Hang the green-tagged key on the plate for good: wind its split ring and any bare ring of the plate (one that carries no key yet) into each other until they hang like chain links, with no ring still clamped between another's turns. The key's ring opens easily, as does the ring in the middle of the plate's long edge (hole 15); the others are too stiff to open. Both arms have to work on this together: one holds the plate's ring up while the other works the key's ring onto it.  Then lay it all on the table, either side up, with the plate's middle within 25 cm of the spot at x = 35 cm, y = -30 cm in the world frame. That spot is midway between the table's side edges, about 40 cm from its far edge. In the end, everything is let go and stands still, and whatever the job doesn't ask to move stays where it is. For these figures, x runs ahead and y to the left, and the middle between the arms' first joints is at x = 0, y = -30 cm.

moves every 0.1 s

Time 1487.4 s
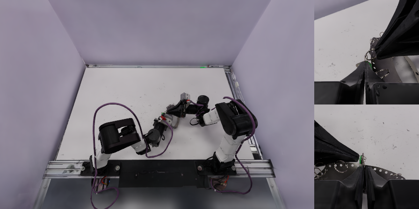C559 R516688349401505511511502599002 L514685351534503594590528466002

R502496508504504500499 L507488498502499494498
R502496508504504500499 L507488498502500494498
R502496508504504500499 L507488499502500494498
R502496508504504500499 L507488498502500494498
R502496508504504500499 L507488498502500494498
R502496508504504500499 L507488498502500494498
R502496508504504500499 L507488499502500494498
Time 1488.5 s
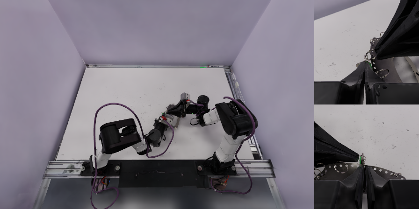C559 R516688350401505511511502599002 L514685352532502595591528468002

R501496507504504500499 L506488498502502494498
R501496507504504500499 L506488498502502494498
R501496507504504500499 L506488498502502494498
R501496507504504500499 L506489498502502494498
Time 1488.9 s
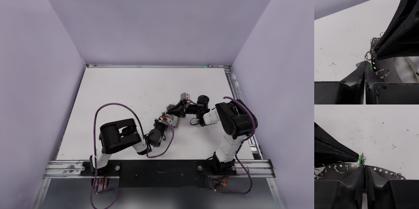C559 R516688350401505511511502599002 L514685352532503595591528469002

R501498506504504500499 L505490499500502495498
R500500504504504500499 L505491499498501496498
R500500504504504500499 L504492499495501496498
R500500504504504500499 L503494499493500498498
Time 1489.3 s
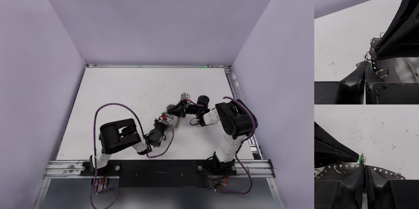C559 R516688350401505511511501599002 L514685352531503595591526469002

R500501504503503500499 L503495499494501499498
R499501504503503500499 L503496499495501500498
R500502504502503500499 L503496499496501501498
R500502504502504500499 L503497499497502501498
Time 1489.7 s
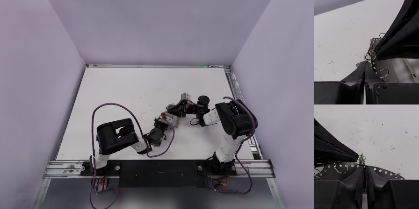C559 R516687350401504511511500599002 L514684352530505595592524469002

R500502504502504500499 L503497499497502502498
R500503504501504500499 L503497499497502502498
R500503504501503500499 L503498499497502502498
R500504504501503499499 L503499499497502502498
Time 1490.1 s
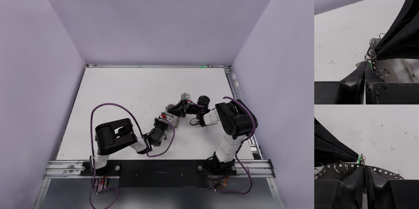C559 R516687350401504511511499599002 L514684352530506595592524469002

R500504504501504499499 L503499499498502501498
R500504504501504499499 L503499499498502502498
R500504504500503499499 L503499499498502502498
R500505504500503499499 L503499499498502502498
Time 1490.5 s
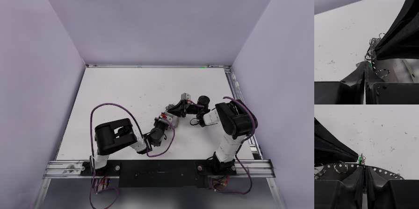C559 R516687350401504511511499599002 L514684352530506595592524469002

R500504504501504499499 L503500499498502502498
R500504504501504499499 L503499499
R500504504501504499499 L503499499
R500505504501504499499 L503499499
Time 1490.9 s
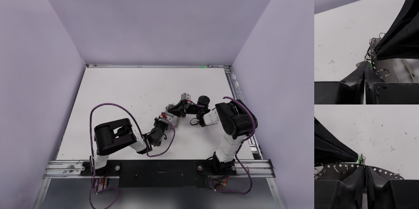C559 R516687350401504511511499599002 L514684352530506595592524469002

R500505504501504499499 L503499499
R500506504501504499499 L503499499
R500507504501504499499 L503499499
R500507504501504499499 L503500499
R500507504501504499499 L503499499
R500507504500504499499 L503499499
R500507504500504499499 L503500499
R500507504500504499499 L503500499
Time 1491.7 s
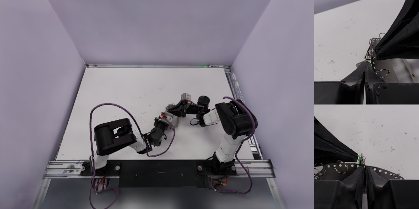C559 R516687350401504511511499599002 L514684352530507595592524469002

R500507504500504499499 L503499500
R500507504500504499499 L503500499
R500507504500504499499 L503500499
R500507504500504499499 L503500499
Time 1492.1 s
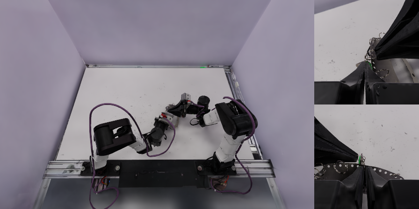C559 R516687350401504511511499599002 L514684352530507595592524469002

R500507504500504499499 L503500499
R500507504500504499499 L503500500
R500507504500504499499 L503500499
R500507504500504499499 L503499499
R500508504500504499499 L503500499
R500509504500504499499 L503500499
R500509504500504499499 L503499500
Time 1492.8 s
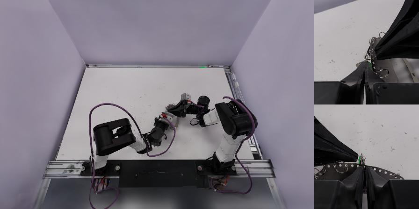C559 R516687350401504511511499599002 L514684352530508595592525469002

R500509504500504499499 L503499500
R500508504500504499499 L503499500
R500508504500504499499 L503498500
R500507504500504499499 L503498500
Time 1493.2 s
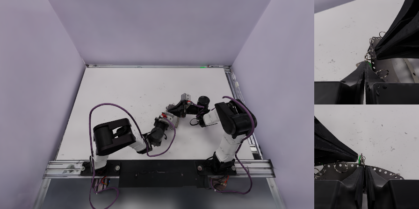C559 R516688350401503511511498599002 L514684352530508595592525469002

R500508504500504499499 L503498500
R500507504500504499499 L503498500
R500507504500504499499 L503498500
R500507504500504499499 L503498500
R500507504500504499499 L503498500
R500507504500504499499 L503498500
R500507504500504499499 L503498500
R500507504500504499499 L503498500
R500509504500504499499 L503498500
R500510504500504499499 L503498500
R500510504500504499499 L503498500
R500509504499504499499 L503497499
R500508504499504499499 L503497500
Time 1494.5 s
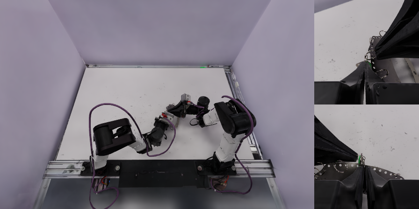C559 R516688350401503511511498599002 L514685352530509595591526468002

R500508504499504499499 L503496500
R500508504499504499499 L503497500
R500508504499504499499 L503496500
R500508504499504499499 L503496500
R500508504499504499499 L503496499
R500508504499504499499 L503496499
R500508504499504499499 L503496500
R500508504499504499499 L503496500
R500508504499504499499 L503496500
R500508504499504499499 L503496499
R500507502499504499499 L503496499
R499507501499504499499 L503496500
R499507500499504499499 L503496500
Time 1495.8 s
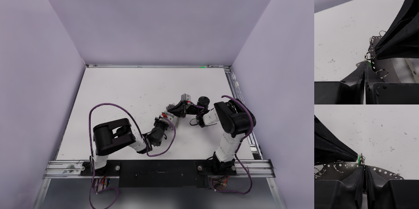C559 R516688350401503511511497599002 L514685352530509595591526468002

R499507501499504499499 L503497499
R499507501498504498499 L503497500
R499508501498504498499 L503497500
R499508501498504498499 L503497500
R499507501498504499499 L503497500
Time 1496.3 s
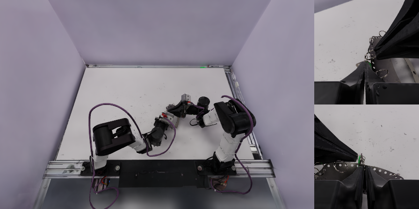C559 R516688350401503511511496599002 L514684351531509595591526468002

R499507501498504499499 L502497500
R499507501498504498499 L502497500
R499508501498504498499 L502498500
R499508501497504498499 L502498500
R499507502498504498499 L502498500
R499507501498504498499 L502498500
R499507502498504498499 L502498500
R499507501498504498499 L502498500
R499507501498504498499 L502498500
R499507501498504498499 L502498500
R499507501498504498499 L501498500
R499507500498504498499 L502498500
R498506498498504498499 L502498500
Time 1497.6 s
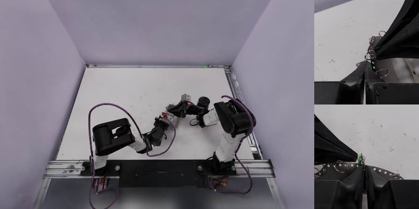C559 R516688350401503512511496599002 L514684351531509595591526468002

R498506498498504498499 L501498500
R498506498498503499499
R498507498498502499499
R498507498498502499499
R498508498497502498499
R498508498497502498499
R498508498497502498499
R498507498498502499499
R498507498498502499499
R498507498498502499499
R498508498497502498499
R498509498497502498499
R498509498497502498499
R498508498497502498499
R497507496497502498499
R497507495497502498499
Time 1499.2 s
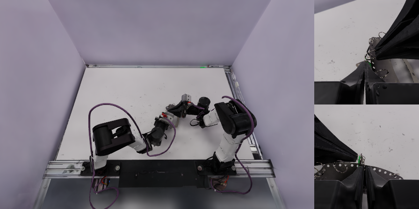C559 R516687350401502513513495599002 L515684352531508595591525468002

R497507495497502498499
R497508495497502498499
R497508495497502498499
R496509495497501498499 L500502500
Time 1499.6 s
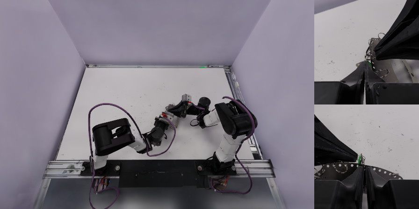C559 R517687350401502514513495599002 L515683352531508595592524468002

R496509495497501498499
R496508495497501499499 L500502500
R496509495497501499499 L500502500
R496509495497501498499
R496509495496501498499
R496509495496501498499
R496509495497501499499
R496509495497501498499
R496509495497501498499
R496509495496501498499
R496508495497501499499
R496508493497501498499
R495507491497501498499
R495508491496501498499
R495507492497500499499
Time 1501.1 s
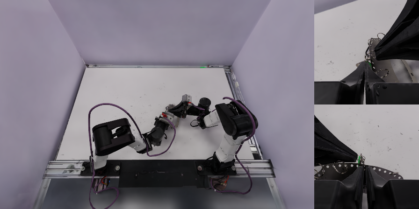C559 R517687350401503515515495599002 L515683351532508594591524467002

R494507492497499499499 L499502500
R494507492497499499499 L498502500
R494508492496499499499 L498502500
R494508492496499499499 L499502500
R495508492496499499499 L498502500
R495508492496499499499 L499501500
R495508492496499499499 L499501500
R495508492496499499499 L498502500
R495508493496499499499 L499501500
R495508492496499499499
R495508493496499499499 L499501500
R495507492491499498499
R495507492485500497499
R495507493486500497499
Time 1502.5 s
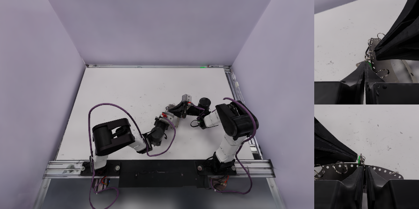C559 R517687349401504517517497599002 L515683351532508594591524467002

R495507493487499498499
R495507493490498499499
R495506493491498499499
R494506493492498499499
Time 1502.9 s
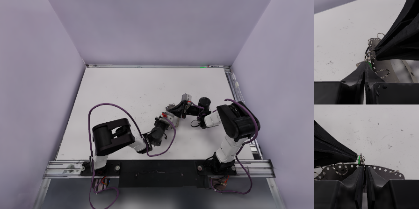C559 R517687349402505517517500598002 L515683351532508594591524467002

R495506493492498499499
R494506493492498499499
R494506493492498499499
R495506494493498499499
R495505494493498499499
R495505493493498499499
R495505493493498499499
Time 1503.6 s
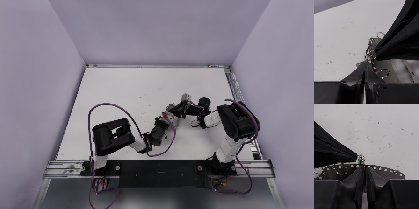C559 R517687349402505517518501598002 L515684351532508594591524467002

R494505494493498499499
R495505494488498499499
R495504493482498498499 L499499500
R495504493483498498499
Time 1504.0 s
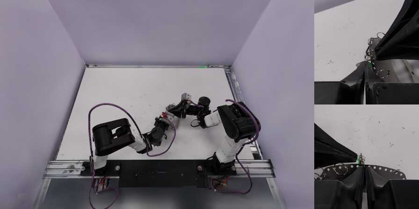C559 R517687349402507517518505598002 L515684351532508594591525467002

R495504493485498499499
R495504493489498499499
R495504493491498500499
R495504493492498500499
